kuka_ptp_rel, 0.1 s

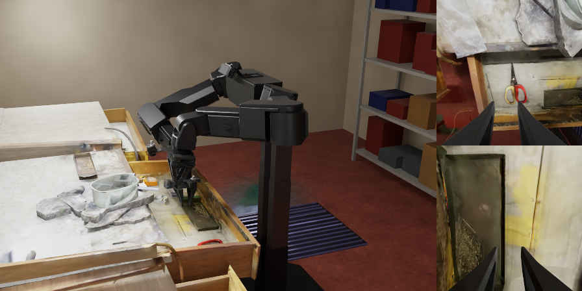R joints -64 14 104 -106 -58 -7 64, 400 61 -85, 4 24 -97, 100 2 5, 28. L joints 107 -67 -108 117 100 44 -71, 508 331 140, 20 -1 -98, -8 -100 0, 27. Torso joints 42. Base. Camera 875 1631 739, -34 -88 -34, -93 36 0

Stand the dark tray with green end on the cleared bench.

R: PTP_REL {A1 0.36, A2 0.00, A3 0.12, A4 0.33, A5 0.18, A6 0.00, A7 -0.27}
R: GRIP(29.1)
L: GRIP(28.5)
